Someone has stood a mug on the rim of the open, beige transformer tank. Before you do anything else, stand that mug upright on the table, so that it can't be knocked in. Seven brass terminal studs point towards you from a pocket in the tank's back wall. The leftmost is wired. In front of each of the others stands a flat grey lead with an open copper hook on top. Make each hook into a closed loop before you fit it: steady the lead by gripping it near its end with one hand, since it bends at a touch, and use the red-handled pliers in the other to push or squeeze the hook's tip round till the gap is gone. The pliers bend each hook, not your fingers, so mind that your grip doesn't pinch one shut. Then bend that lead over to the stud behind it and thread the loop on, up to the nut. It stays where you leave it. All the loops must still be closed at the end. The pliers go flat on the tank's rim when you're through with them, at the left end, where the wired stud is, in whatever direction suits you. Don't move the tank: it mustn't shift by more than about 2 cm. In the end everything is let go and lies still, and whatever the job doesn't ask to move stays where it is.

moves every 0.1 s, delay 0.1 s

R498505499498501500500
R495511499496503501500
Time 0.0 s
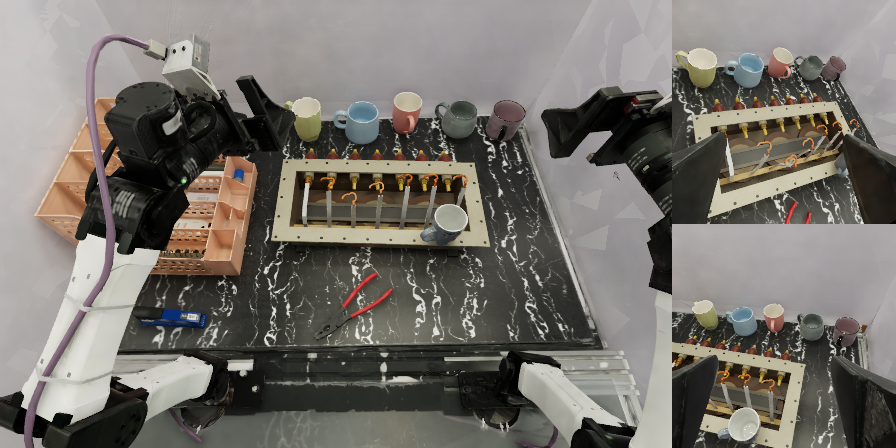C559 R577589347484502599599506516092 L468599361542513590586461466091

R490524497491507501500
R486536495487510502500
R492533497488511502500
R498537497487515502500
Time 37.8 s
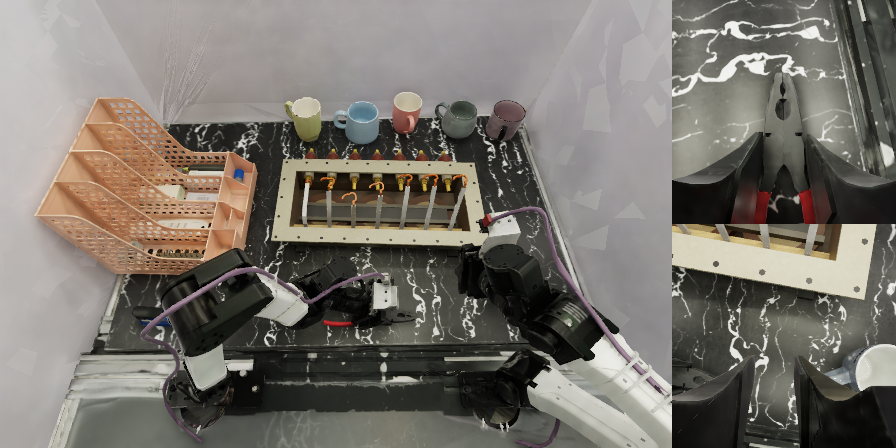C559 R558673326488559580599502513032 L526707313591541492491500400031

L498505501
L498505501
L498505501
L498505501
L498505501
L498505501
L498505501
L496497501
L495489501
L490475503
L486462504
L486453504
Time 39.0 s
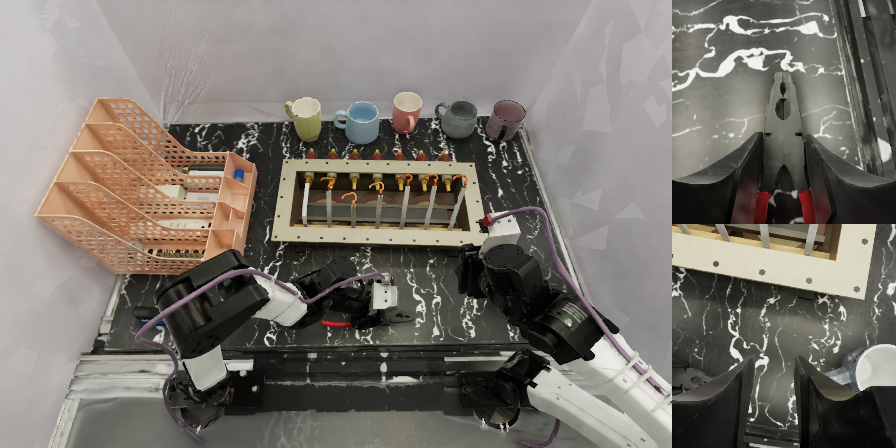C559 R558673326488559580599502513032 L522706312588547492493496400031

L487442512503501496490
L489435518505502493490
L489429521506503491490
L497436516506505489490
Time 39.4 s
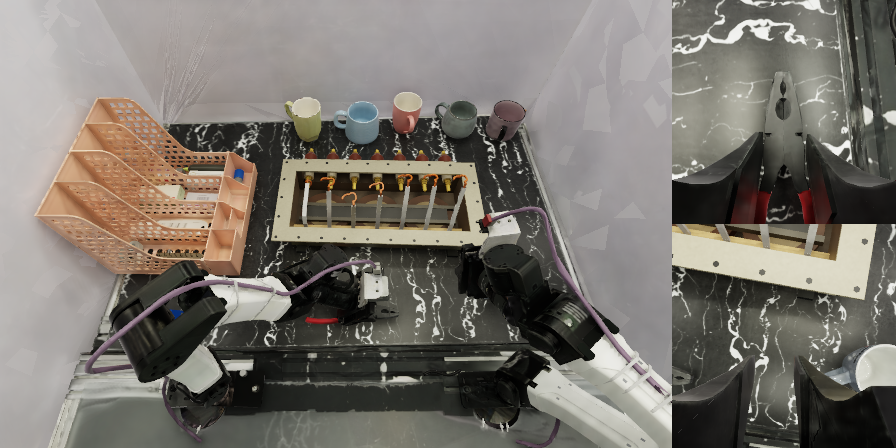C559 R558673326488559580599502513032 L515700316585552495498494400031

L496436513506507488490
L493438512505508489490
L488434515505507489490
L493436514507507488490
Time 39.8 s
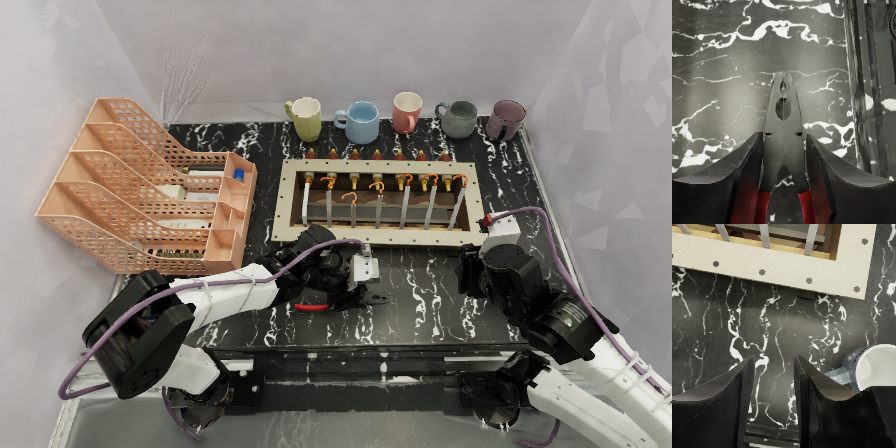C559 R558673326488559580599502513032 L509692321585553495499492400031

L491435512508508487490
R499500500 L487438509507509488490
R499500500 L479437512506508489490
R499500501 L486442510507508489490
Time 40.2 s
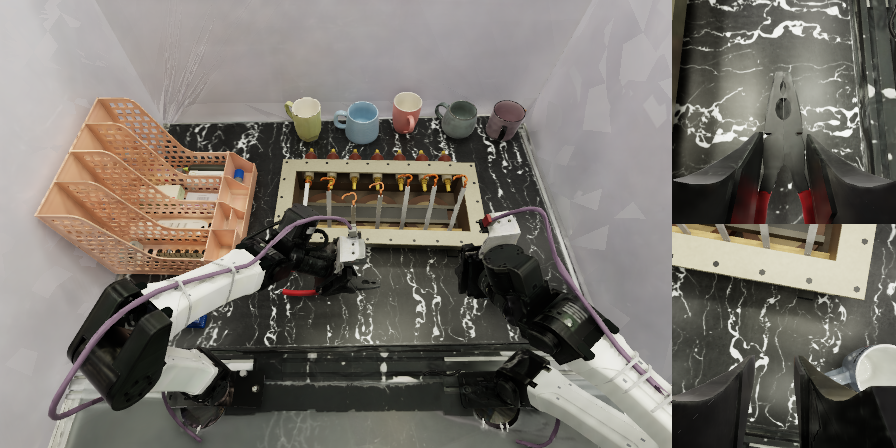C559 R558673326488559580599502513032 L503684327585552496500492400031

R493499503502501500500 L484443507508509488490
R486497505503502500500 L481446504507510488490
R481496508505503500500 L473445506506509488490
R484495509505503500500 L480448506507508488490
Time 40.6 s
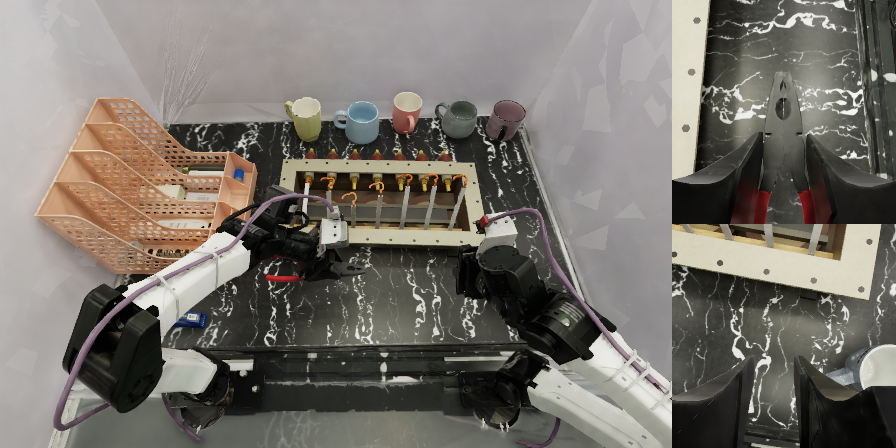C559 R555674325488559580599501514032 L494677332585552496500493400031

R479490514509506502495 L480449504507509488490
R471485518512507503495 L480452501506510489490
R461483520514508503500 L474451504504509489490
R469484518512508504500 L480458504504507489490
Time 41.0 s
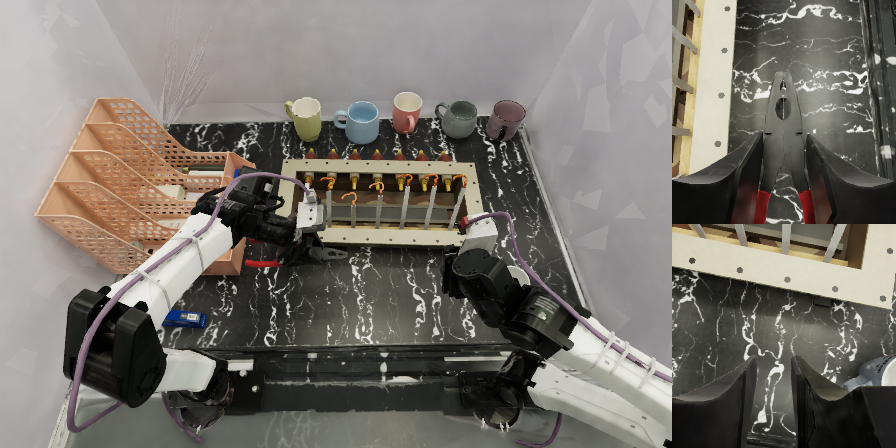C559 R547674328490556582599498514028 L485669338586551497498496400031

R470483520513509505500 L482462505503506489490
R468481520515510505500 L483464505502505490490
R459479521517509505500 L480461513502503489490
R467480517514508505500 L486463511504502489490
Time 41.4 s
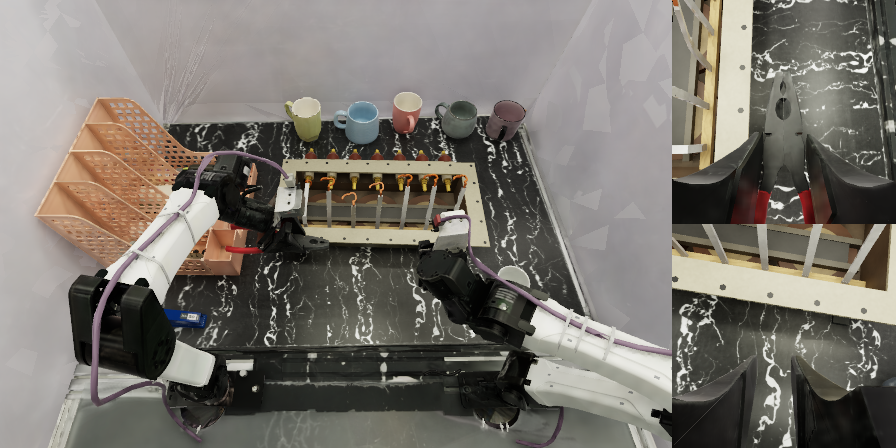C559 R536672332493548587600497509028 L476666343585553496498496400031

R469486516513508504500 L488466514504499490490
R470486514513509504500 L491468517503498491490
R460482515515509505500 L487468526502495491490
R467486512512508504500 L490470524503495491490
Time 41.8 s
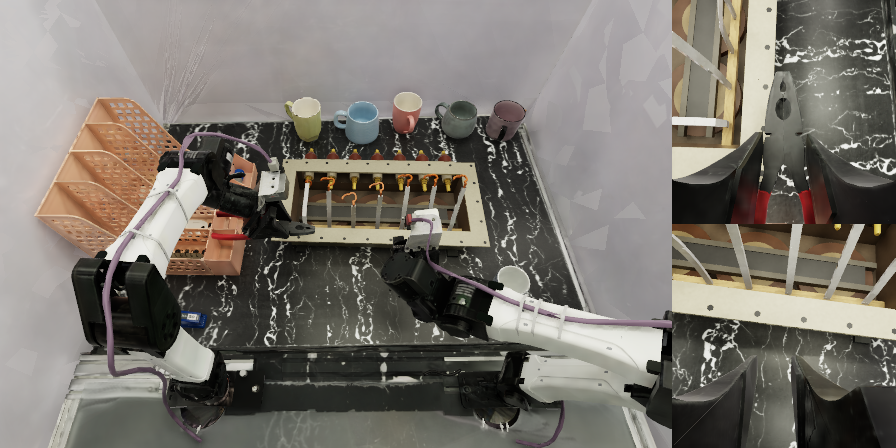C559 R524673337498540592600496504028 L468664352585553500502497400031

R468488511512508504500 L489473525504494493490
R468488511512509504500 L492473525504495494490
R459488511513509503500 L489471533505493495490
R469491508511508503500 L491474526504494495490
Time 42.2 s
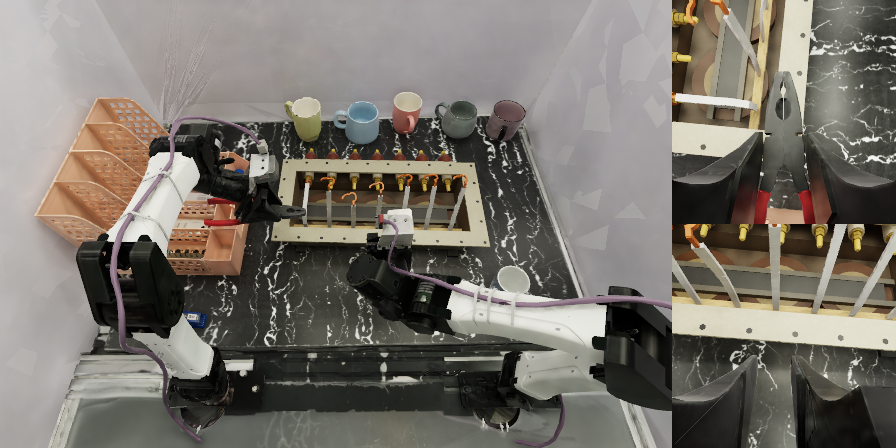C559 R514672340502533594600496499028 L465663360585553505507499400031

R471492508511508502500 L496478525504493497490
R471491509512509502500 L504479526505494498490
R460490511513509502500 L509477534507494498490
R470493506510507501500 L509476530508495497490
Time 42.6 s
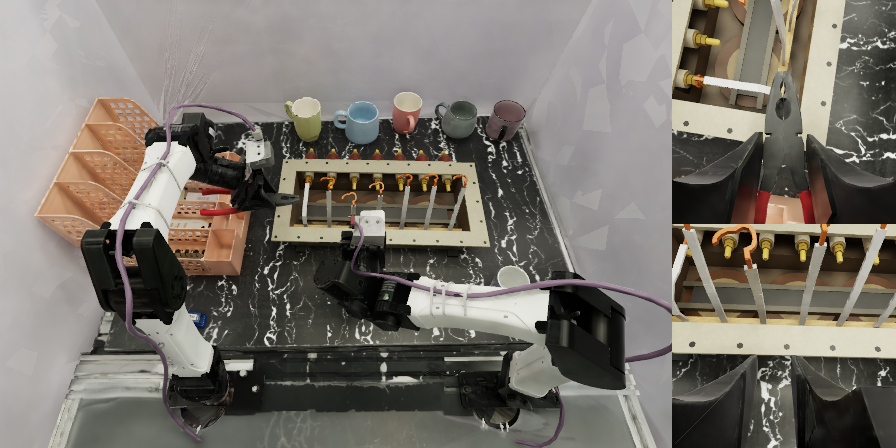C559 R502672344507525596600497494028 L462664368582556511514498401031

R473494510510508500500 L515478530509496497490
R475492515511509500500 L519478529509496498490
R469491520513509500500 L523477533510497498490
R475495527511508499500 L523476529509498497490
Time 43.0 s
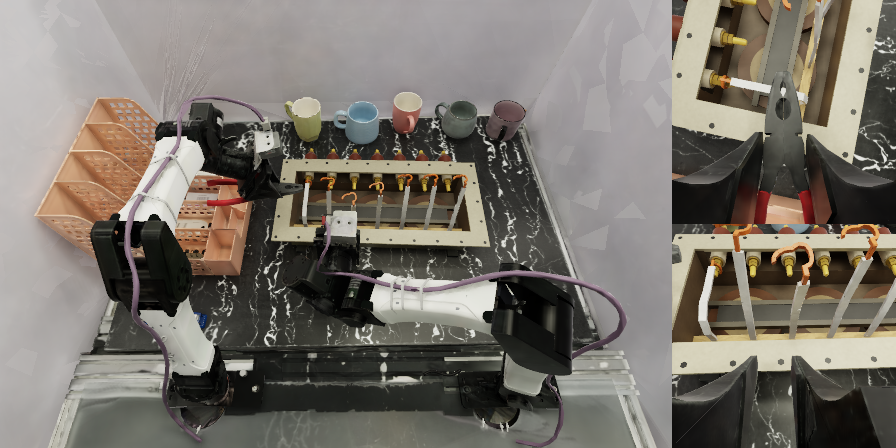C559 R491672348511518598599500489028 L465666376580559515518501402031

R486495530509508497500 L520475522508499496490
R492491532508507498500 L516473514507499495490
R497488529507507499500 L513471510507500495490
R501491525505505499500 L512470507507501494490
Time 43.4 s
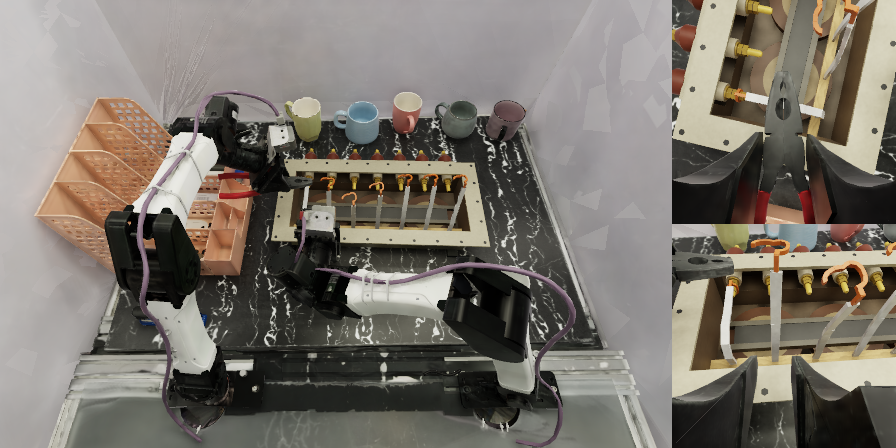C559 R486673356515511598599499485028 L469667380578560516519501402031

R503493519503503499500 L511470505507501494490
R503496517502502498500 L510470503507501494490
R503498516 L510471502507502494490
R502501515 L510471502507502494490
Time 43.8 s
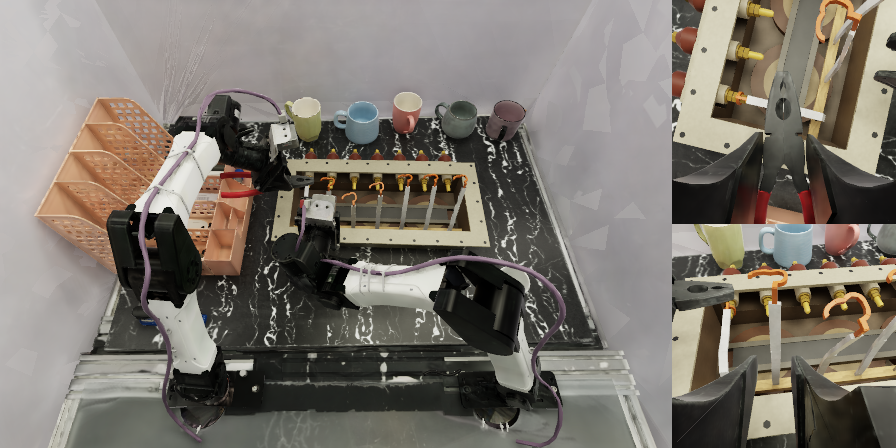C559 R487671361518508598598500482028 L470667380578560516519500402031

R500502513 L509471502507502494490
R499502510 L509471502507502494490
R499501510 L509471502507502494490
R499502511 L509471502507502494490
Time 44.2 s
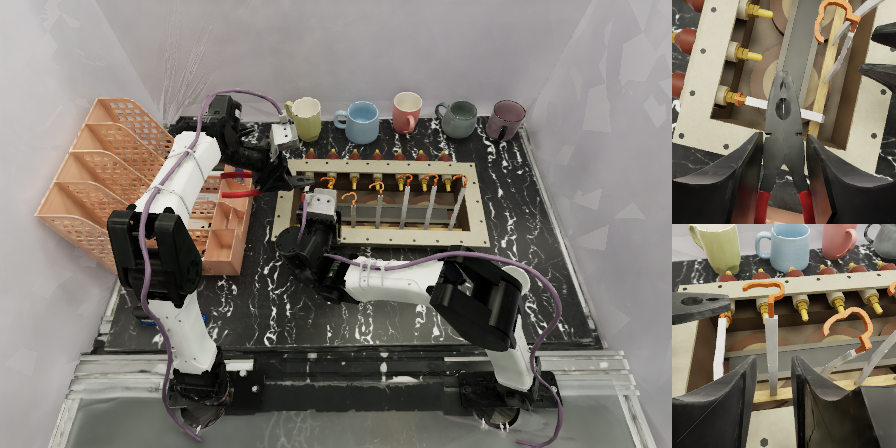C559 R488671364519507598598500481028 L470666380579560516519501402031

R499502510 L508472502507502494490
R499503508 L508475500506502494490
R499503505 L506480498504502494490
R498503503 L505484497503501496490
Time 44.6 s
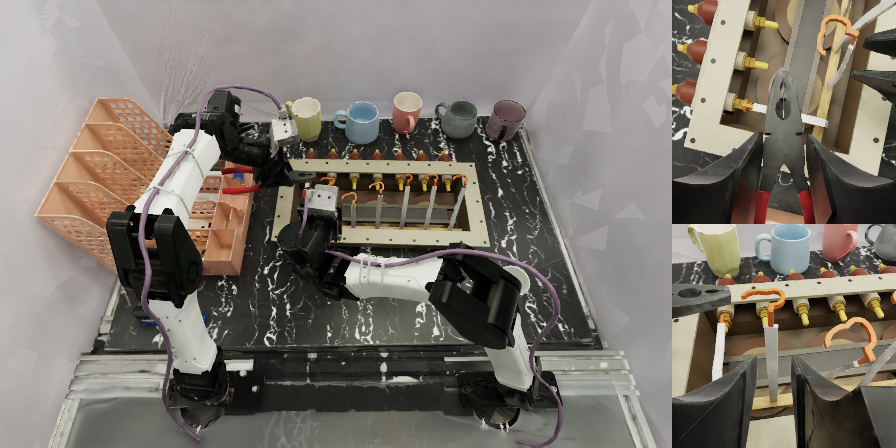C559 R488671366519507598598500481028 L471664381580557517519503402031

R498503503 L503486498503501497490
R498503503 L501488499503500499490
R499503502 L501493499
R500502502
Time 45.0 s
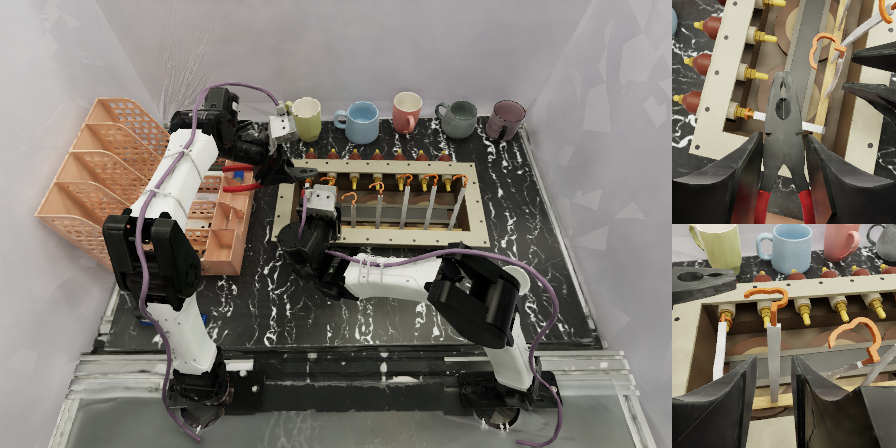C559 R488672366518508598598498482028 L472659380582554518518505402031

L499503501
L499506501
L499506501
L499506501
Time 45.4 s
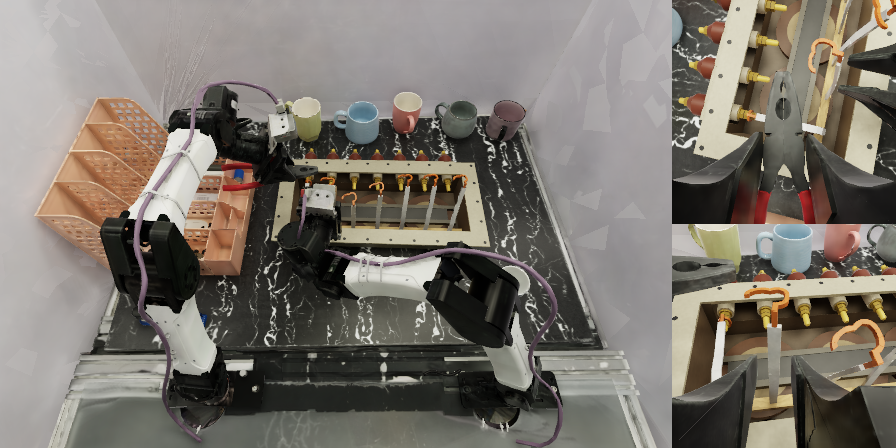C559 R488671367518508598598498482028 L472658380582554518518506402031

L499506501
R500497502501501502500 L499506499498500500490
R500495504501501503500 L500506498
R501495507501501503500 L501505497497501500490
R502495509 L502506496497501499490
R502498510 L503506495496501499490
R501499508 L503505494496501499490
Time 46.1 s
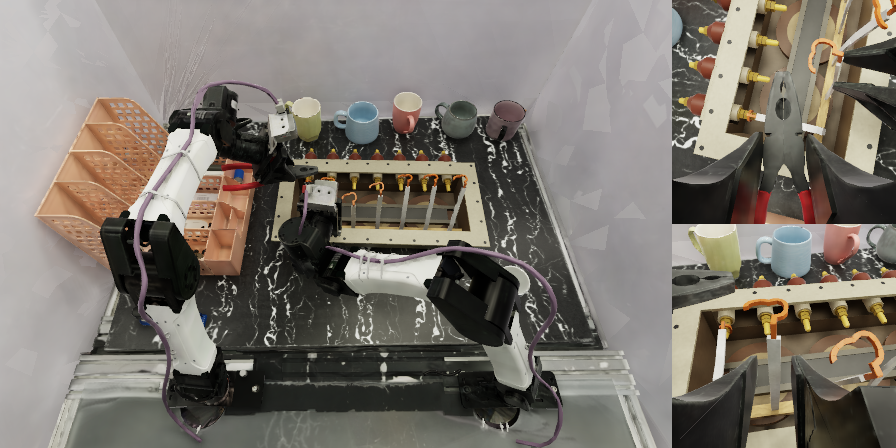C559 R489670369519507598598501481028 L472658380582554518518506402031

R500500506 L504506492495502499490
R500500504 L504505490494502498490
R499499502 L504505489494502498490
L504505489494502498490
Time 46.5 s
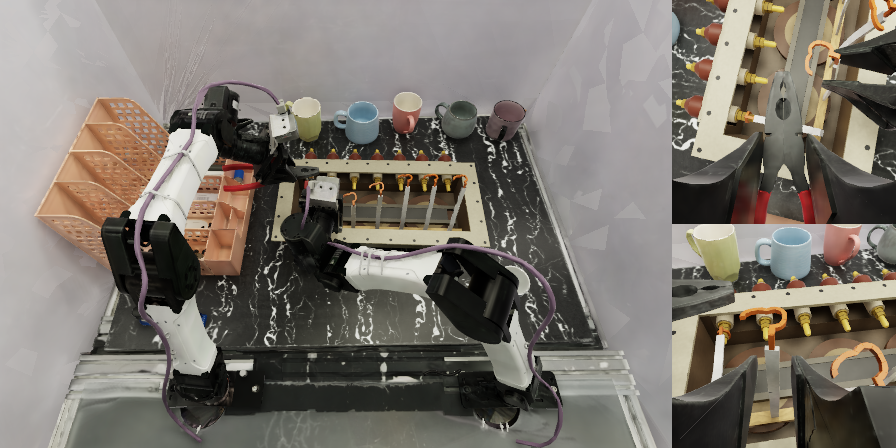C559 R489670370519507598598501481028 L473658379583554517517505402031

R499499500500499501473 L504505491494502498490
R499499500500499501473 L503506491495502499490
R500500500500500500483 L502505492495501499490
R501500500500500500492 L502505494496501499490
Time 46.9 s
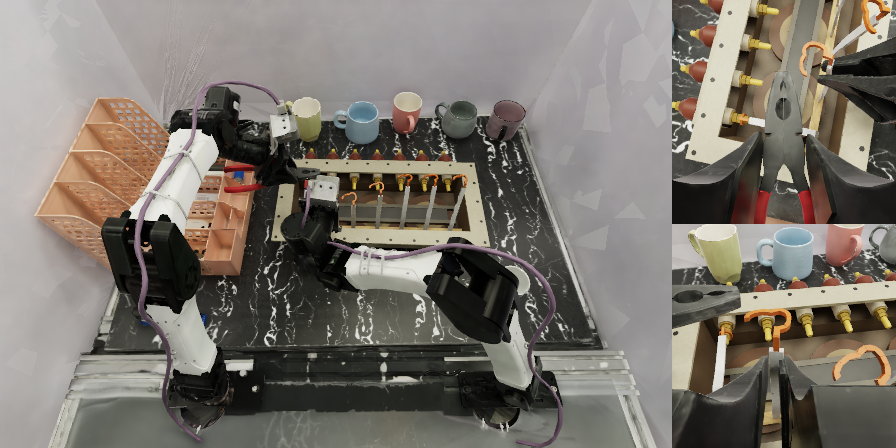C559 R489670371518507598598501481010 L474658378583554516516503401031

R501499500500500500492 L501505494496501499490
R501500500500500500492 L501505494496501499490
L501505494496501499490
L501505495496501499490
L501505497
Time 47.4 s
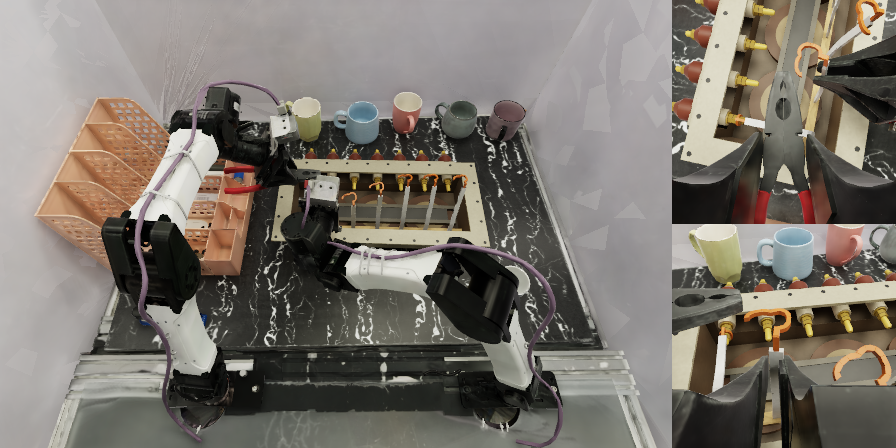C559 R489670371518507598598501481010 L474658377583553514516501401031

L500505499
L500505500
L500504501
L500505502
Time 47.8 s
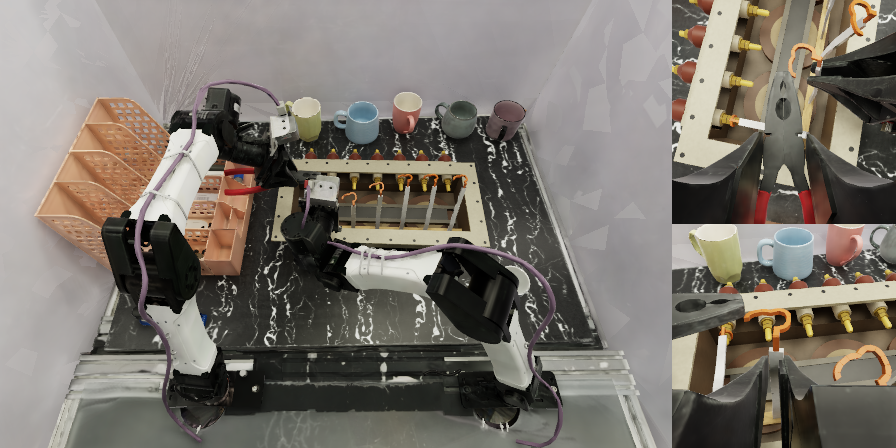C559 R489670371518507598598501482010 L474659377584553513516499401031

L500505502
L500504502
L500502501
hold
hold
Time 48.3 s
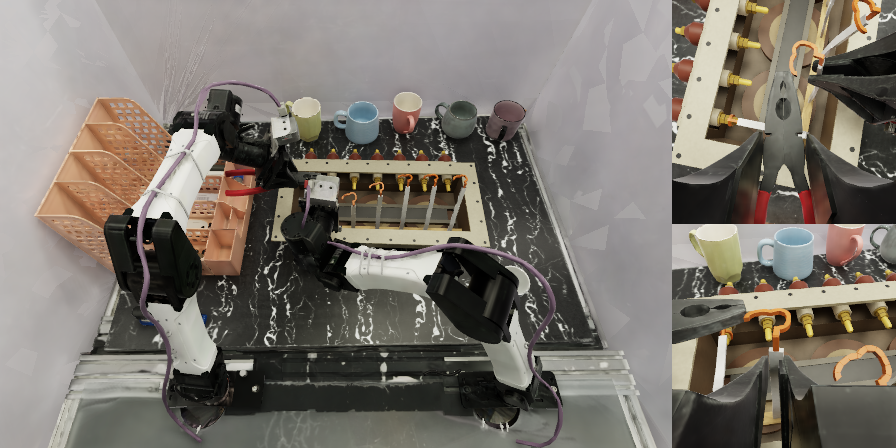C559 R488670371518507598598501482010 L474660377584553512516498401031

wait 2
L500498499
L501498498
L502498497500501499490
L503498495
L504496494499502498490
L505496493498502498490
L506495492498502498490
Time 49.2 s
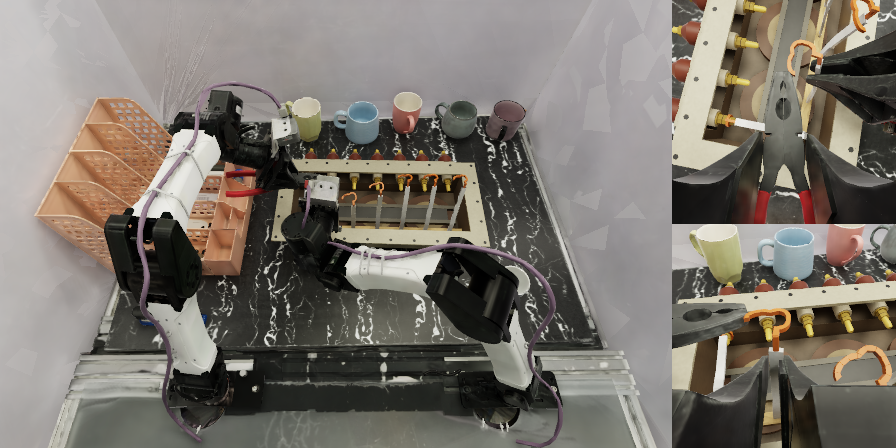C559 R488670371518507598598501482010 L474660376584553512515498401031

L508495490497502498490
L509495489497503497490
L511494489497503497490
L512494489497504497490
L513494489498504497490
